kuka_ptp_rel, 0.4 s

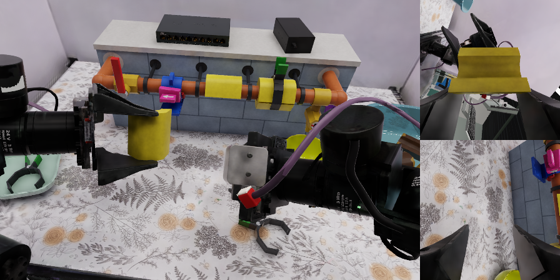R joints 56 56 29 5 -11 -50, 183 -20 172, 35 86 -38, 75 -1 66, 60. L joints -13 34 25 -9 52 -99, 159 109 249, 39 -90 -20, 45 0 89, 69. Camera -113 2 519, 72 5 -69, 11 -99 4

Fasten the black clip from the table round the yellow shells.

R: PTP_REL {A1 -3.80, A2 11.19, A3 9.47, A4 -18.65, A5 2.54, A6 11.78}
R: GRIP(60.3)
L: PTP_REL {A1 9.42, A2 -3.47, A3 2.74, A4 -13.03, A5 6.03, A6 8.78}
L: GRIP(29.1)
